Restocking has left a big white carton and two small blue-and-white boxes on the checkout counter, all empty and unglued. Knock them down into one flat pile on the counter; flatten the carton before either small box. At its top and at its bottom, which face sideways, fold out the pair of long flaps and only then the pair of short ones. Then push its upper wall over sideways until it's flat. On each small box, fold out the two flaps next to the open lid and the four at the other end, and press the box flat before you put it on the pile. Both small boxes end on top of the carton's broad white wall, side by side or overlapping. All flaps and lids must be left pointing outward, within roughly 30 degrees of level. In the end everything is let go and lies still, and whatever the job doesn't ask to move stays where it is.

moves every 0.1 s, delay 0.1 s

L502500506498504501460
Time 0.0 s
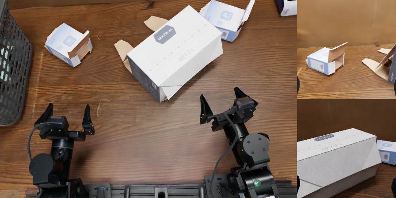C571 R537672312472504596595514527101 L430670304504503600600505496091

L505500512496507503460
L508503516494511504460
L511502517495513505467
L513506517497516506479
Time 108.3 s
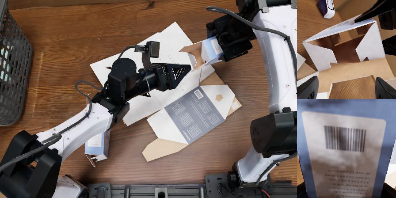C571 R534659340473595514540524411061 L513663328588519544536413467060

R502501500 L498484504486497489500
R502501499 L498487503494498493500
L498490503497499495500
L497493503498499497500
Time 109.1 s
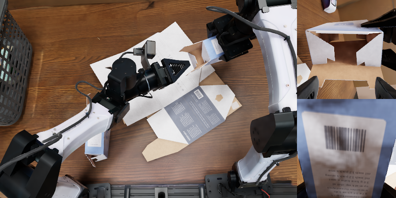C571 R534659340473595514540524412061 L514663328588519545530407479060

L497499502
L497497503
L497496503
L497496503
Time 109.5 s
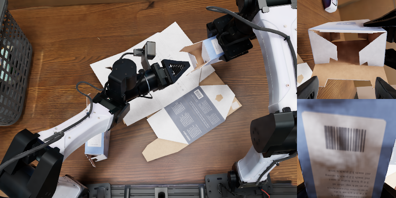C571 R534659340473595514540524412061 L513664328588519545530407480060

L497496502
L498497501
L499497500
L500498500
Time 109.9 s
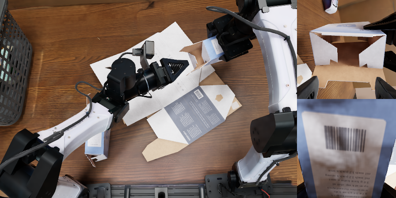C571 R534659340473595514540524412061 L513663329587518545529406481060

L500498500
hold
L500498499
hold
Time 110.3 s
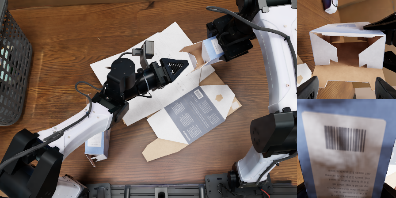C571 R534659340473595514540524412060 L513663329587518545529406481060

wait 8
L501496501501505495490
L503493501503510489490
L505490504504513486495
L509495504502516486500
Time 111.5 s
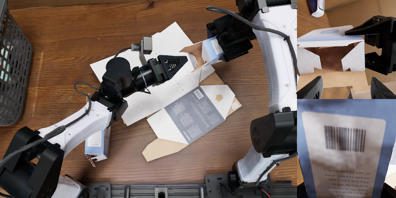C571 R534659340473595513540524412060 L513656330591503541516406470051

L509496503501517486500
L509493503501518486500
L522495506497513492500
L533499508493508497500
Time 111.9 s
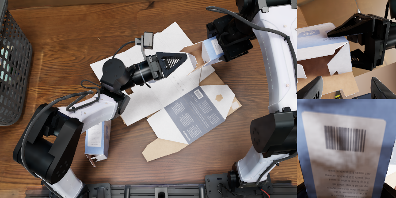C571 R534659340473595513540524412060 L515655332595487527497407464051

L530498507495504499500
L530496506497502499500
L528498509
L525498511
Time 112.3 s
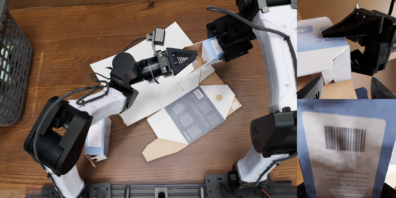C571 R534659340473595513540524412060 L523654332597487523495405468051

L523498510
L520498510
L517499509
L512502507
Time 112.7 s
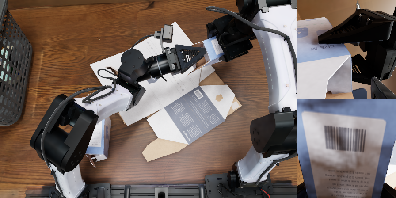C571 R534659340474596513540524412060 L527654334597488523495405468051

L508505505
L506507505499499501500
L504509504
L503511503
L503512503
L504512502
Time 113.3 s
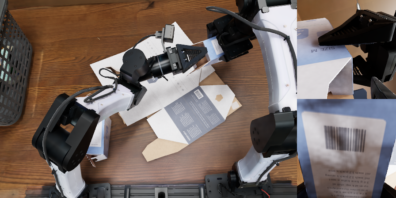C571 R534659340474596513540524412060 L527654334596487523495405468051

L504512501498500502500
L505512501497500502500
L505512501
L504511502
L502509502
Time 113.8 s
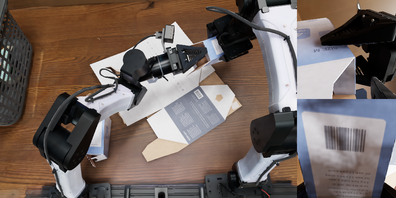C571 R535659340474596514540524412060 L528656334597489523496405470051

L502504501
hold
hold
L502487495501499499500
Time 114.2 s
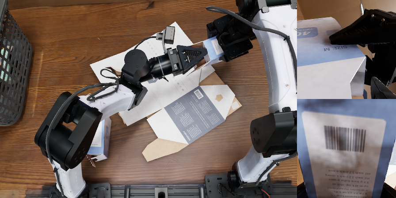C571 R535659340474596514540524412060 L528657334597489524497404471051

L503475491
L499470488503499498500
L493463487505499497500
L489465485505499499500
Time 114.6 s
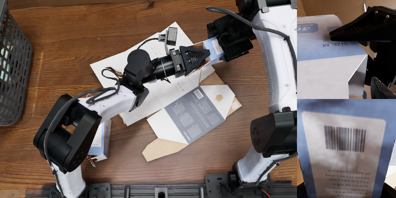C571 R535659340474596513540523412060 L529656333597492525499404474051

L487467483504499501500
L488454483507498503500
L490441485509497505500
L492438485510496508500
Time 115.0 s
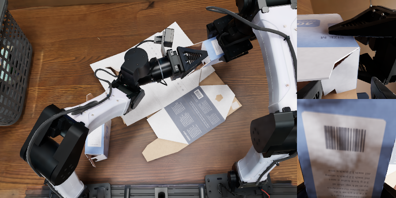C571 R534659339474596513540523411060 L526655330596505529510402482051

L495436486511496510500
L497437488512496510500
L498440491512496510500
L486458493510495508500
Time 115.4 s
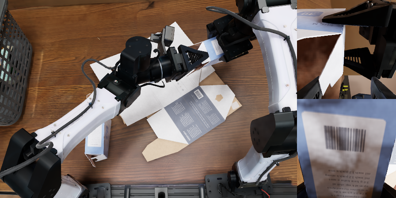C571 R534659339474596513540523411060 L525648326592525531530406487051

L474476493508495506500
L475482495507496503500
L475474493507496503500
L474468493506496506500
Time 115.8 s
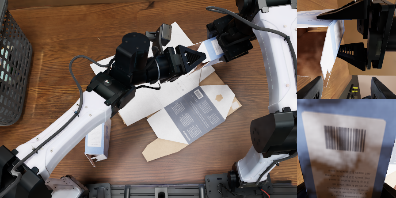C571 R534659339474596513540523411060 L520646323589532534538409485051

L478481501505496506500
L486488512508496502500
L490503518506497502500
L492507515504497502500
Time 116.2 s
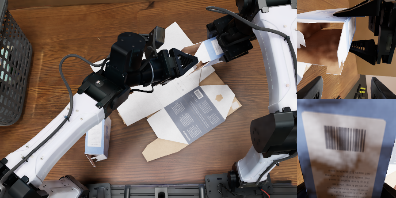C571 R534659339474596513540523411060 L516647323585539536546412486051

L492521516501498504500
L492530516500498505500
L491539517498498506500
L492531513498498505500
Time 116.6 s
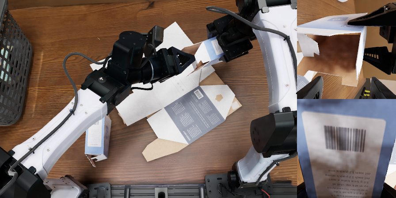C571 R534659339474596513540523411060 L515656327582544537551415489051

L493521519501497504500
L494511525505497503500
L507512525505498502500
L520509522505500500500
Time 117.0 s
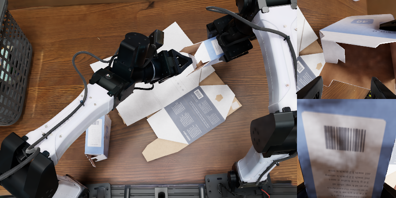C571 R534659339474596513540523412060 L514666332578550538557418492051

L519497515505500498500
L521490514505500497500
L522487514505500496500
L519487515505500496500
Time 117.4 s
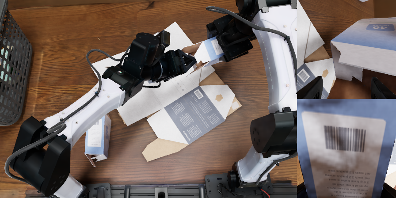C571 R534659339474596513540523412060 L520671336578550538558419490051

L516491512503499497500
L515489512503499497500
L513484510504499496500
L507486507503499496500
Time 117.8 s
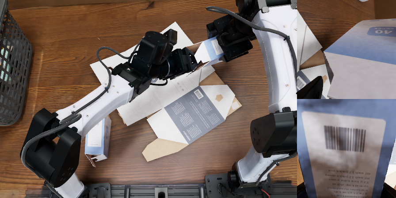C571 R534659339474596513540523412060 L523674338577551538559420490051

L502488505501499496500
L501491504500499497500
L499494504500499497500
L498496503499499497500
L498499502
L498500500498500498500
